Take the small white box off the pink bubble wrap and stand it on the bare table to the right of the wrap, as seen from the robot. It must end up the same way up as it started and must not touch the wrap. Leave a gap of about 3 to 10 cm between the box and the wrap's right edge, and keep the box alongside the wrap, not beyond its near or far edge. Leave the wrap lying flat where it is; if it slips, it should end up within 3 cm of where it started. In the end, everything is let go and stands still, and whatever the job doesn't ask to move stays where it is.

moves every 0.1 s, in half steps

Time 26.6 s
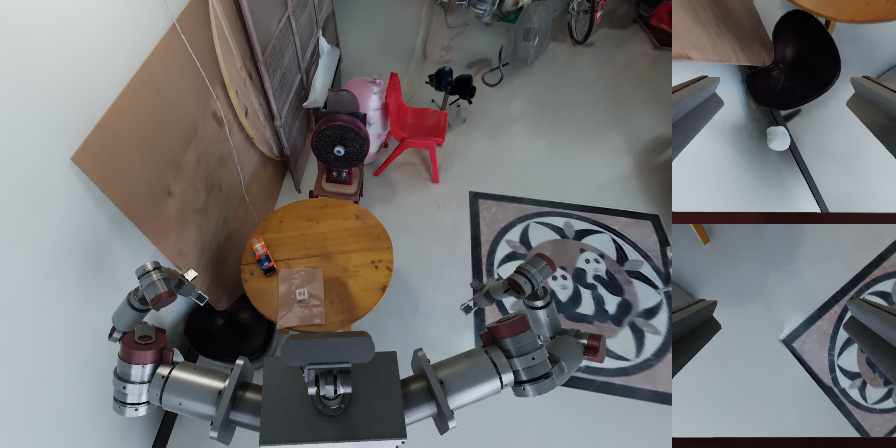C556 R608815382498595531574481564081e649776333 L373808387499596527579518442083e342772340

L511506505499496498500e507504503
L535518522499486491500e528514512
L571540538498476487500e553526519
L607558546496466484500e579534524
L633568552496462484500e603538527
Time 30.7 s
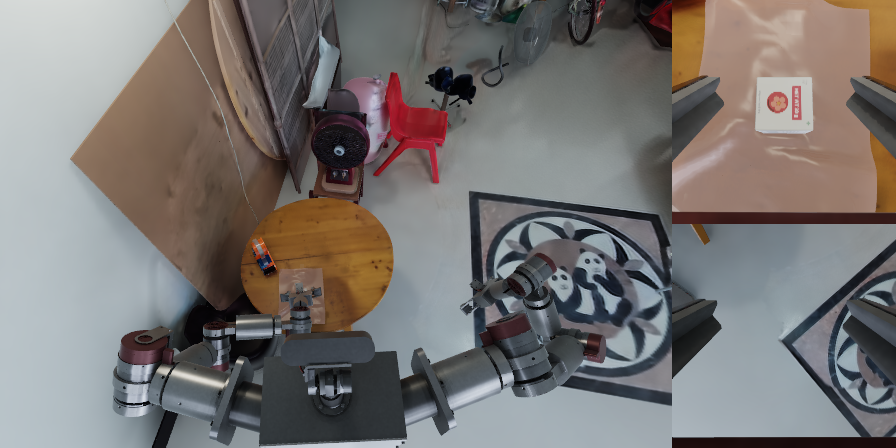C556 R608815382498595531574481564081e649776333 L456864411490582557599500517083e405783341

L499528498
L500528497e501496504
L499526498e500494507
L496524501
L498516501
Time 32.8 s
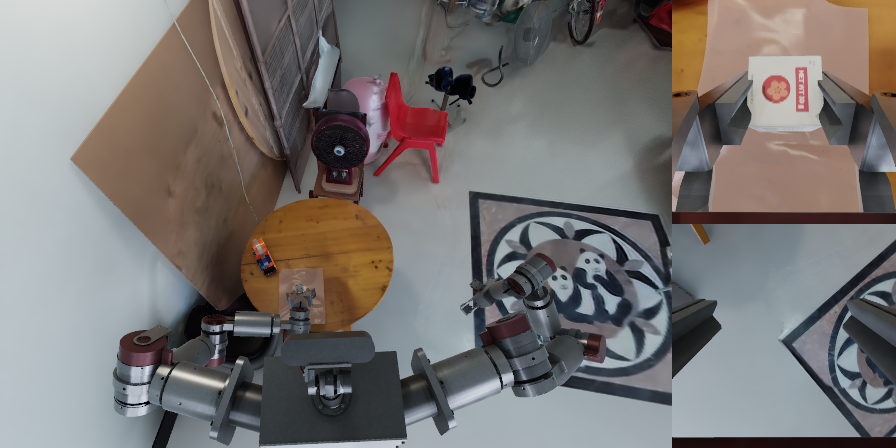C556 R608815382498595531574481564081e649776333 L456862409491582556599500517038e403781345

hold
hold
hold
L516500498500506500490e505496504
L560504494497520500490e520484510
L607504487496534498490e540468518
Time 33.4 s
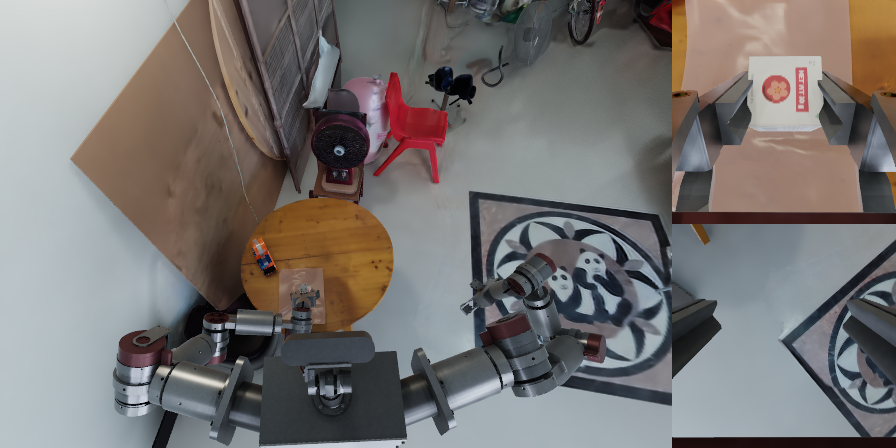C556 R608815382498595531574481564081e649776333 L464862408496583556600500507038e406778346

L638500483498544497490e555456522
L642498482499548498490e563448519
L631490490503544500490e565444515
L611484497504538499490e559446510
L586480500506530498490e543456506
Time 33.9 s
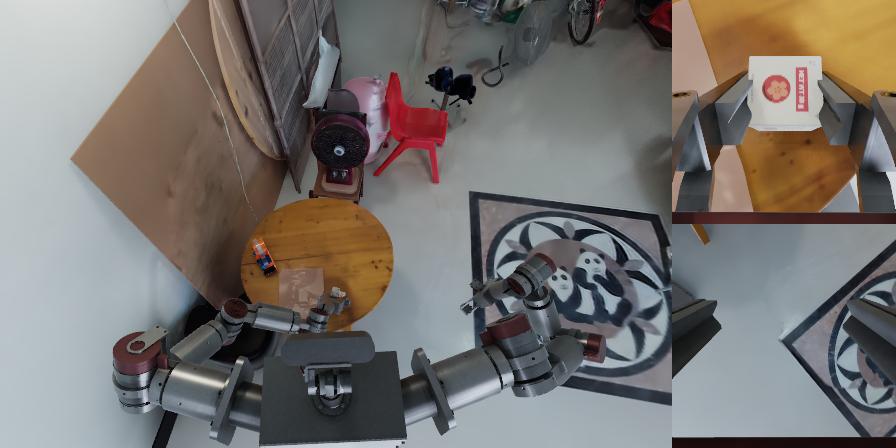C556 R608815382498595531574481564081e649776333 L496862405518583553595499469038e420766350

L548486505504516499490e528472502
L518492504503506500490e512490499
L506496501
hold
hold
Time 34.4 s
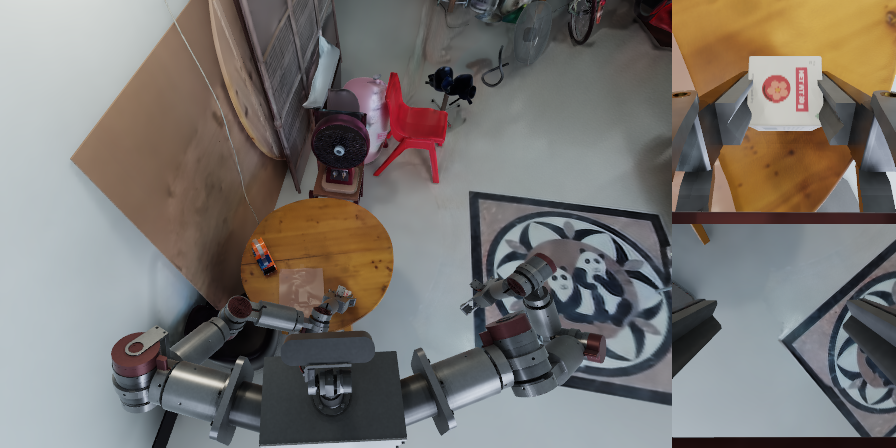C556 R608815382498595531574481564081e649776333 L500861405521582553593500464038e423763350

hold
L500512500
L500524500
L499530498
L500530497
L500528497
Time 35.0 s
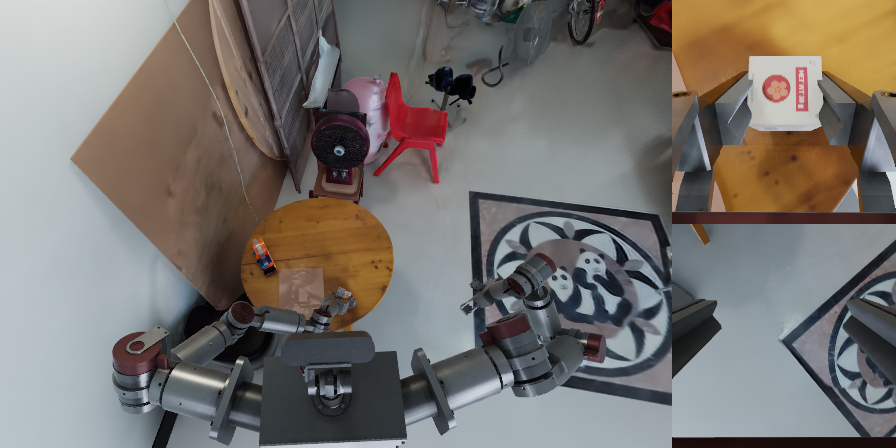C556 R608815382498595531574481564081e649776333 L500866406521582554593500464038e425766347

L500528497
L500530497
L502518496
L502506496498500501529
L500500500498500501529
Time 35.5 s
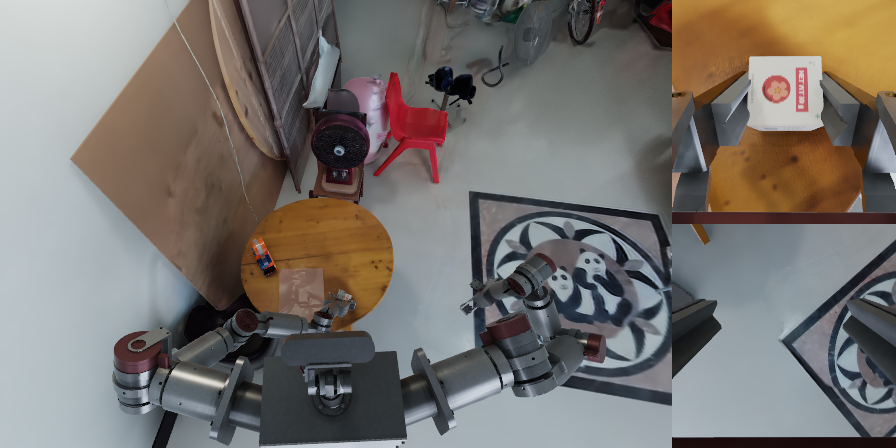C556 R608815382498595531574481564081e649776333 L500871406520582553593500464049e428768343

L500500500500500500525
L500500500500500500508
hold
hold
hold
L499488498500500500517
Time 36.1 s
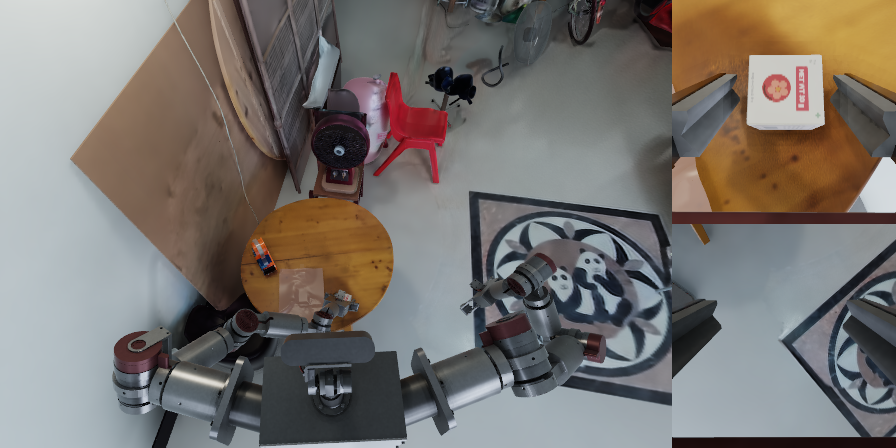C556 R608815382498595531574481564081e649776333 L501871405520582553593500463068e427768343

L498476497500500500517
L502470496502500499511
L498470501
L497472500e493474527
L497472500e494474526
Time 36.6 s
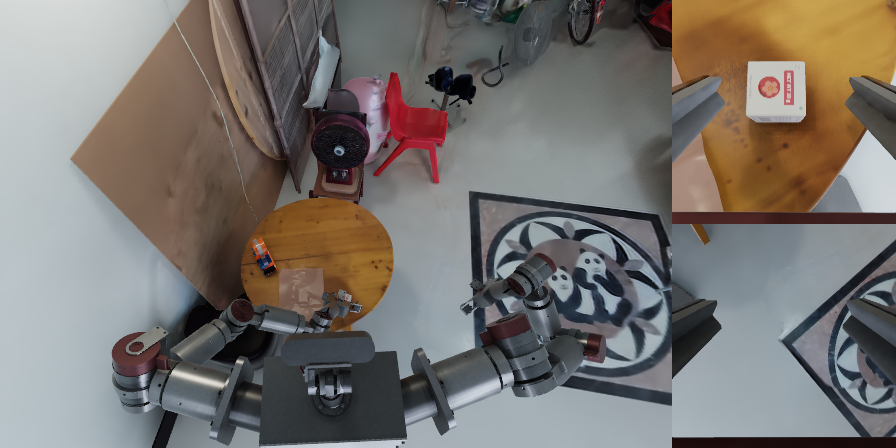C556 R608815382498595531574481564081e649776333 L501864403521582553593500463082e424764349

L497470502
L498472497
L497472495
L497472495
L497472495
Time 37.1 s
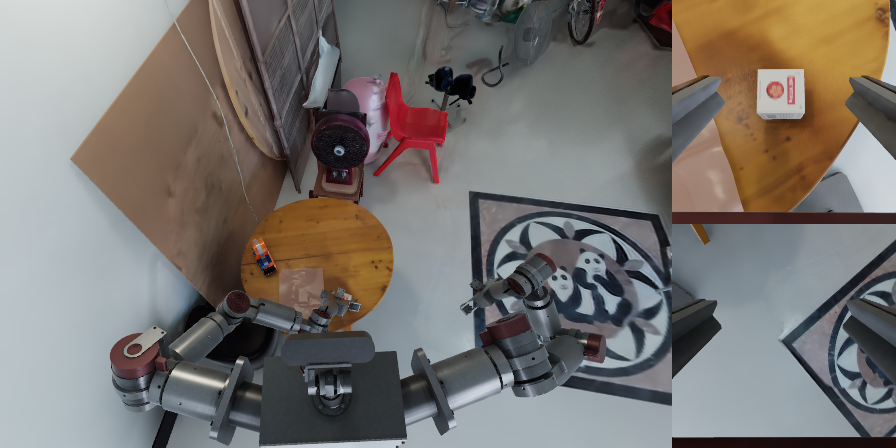C556 R608815382498595531574481564081e649776333 L500857401521582553593500463082e422760354

L497472495
L499482498
L498494501
hold
hold
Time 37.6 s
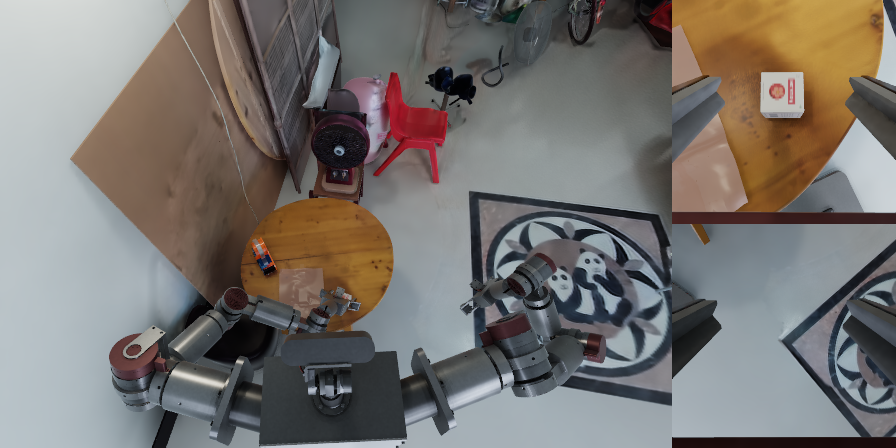C556 R608815382498595531574481564081e649776333 L499854401521582553593500463082e421759355

hold
hold
hold
hold
hold
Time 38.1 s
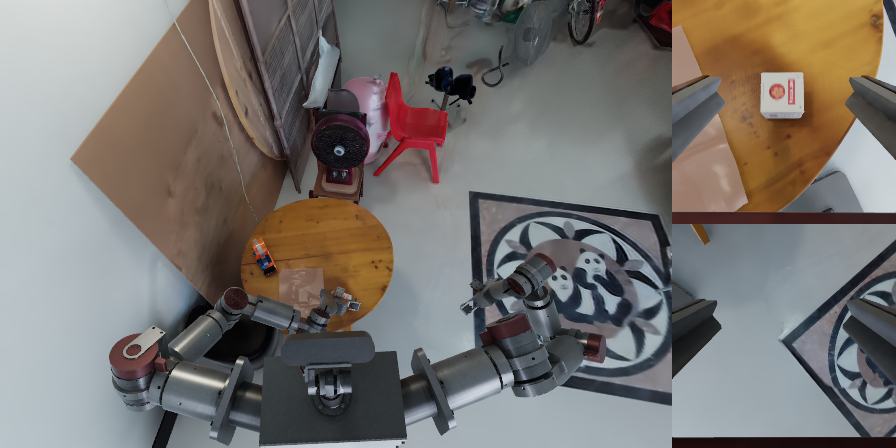C556 R608815382498595531574481564081e649776333 L499854401521582553593500463082e421759355

hold
hold
hold
hold
hold
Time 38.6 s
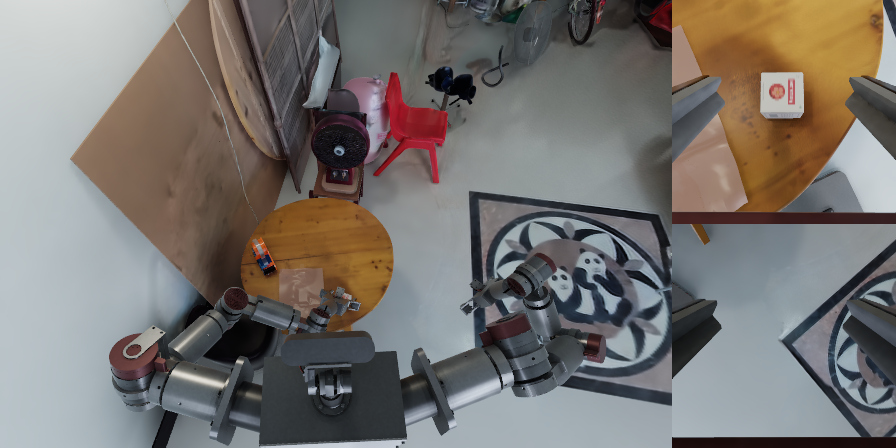C556 R608815382498595531574481564081e649776333 L499854401521582553593500463082e421759355

done
